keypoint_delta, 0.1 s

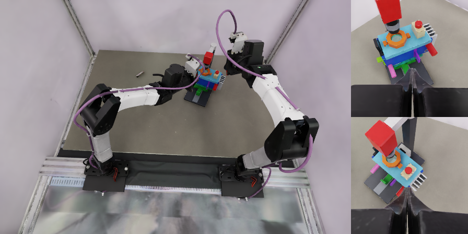R 241 611 609, -24 51 83, 96 0 28, 0. L 112 669 581, 71 23 66, 68 1 -73, 0. Camera 869, 1 87 49, 100 -2 0

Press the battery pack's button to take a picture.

R500500500500500500500500500 L529545499495507503495508503
